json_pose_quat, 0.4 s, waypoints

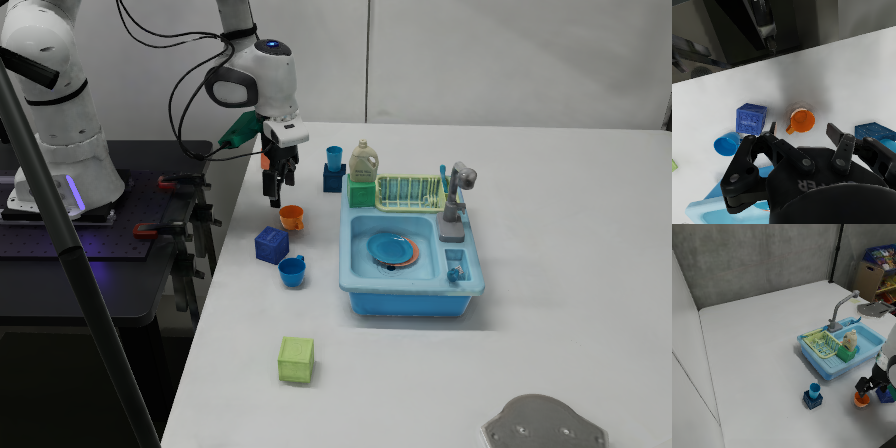R 392 91 87, 0 2 -100, 27 96 2, 87. Camera 536 -1041 846, -2 81 -59, 100 2 0
{"arm": {"position": [0.392, 0.091, 0.087], "rotation": [0.002, -0.135, -0.991, -0.009], "gripper": 0.087}}

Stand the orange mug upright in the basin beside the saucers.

{"arm": {"position": [0.403, 0.097, 0.077], "rotation": [-0.002, -0.134, -0.991, -0.003], "gripper": 0.088}}
